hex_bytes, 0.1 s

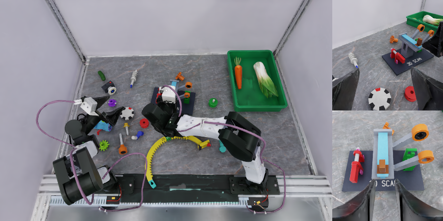R -15 813 494, 19 25 95, 98 -2 -19, 29. L -249 742 450, 64 -15 75, 76 0 -65, 81. Camera 948, -4 88 48, 100 4 0

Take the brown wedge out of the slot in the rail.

80080282B8007F87F7A87800800800800800800000
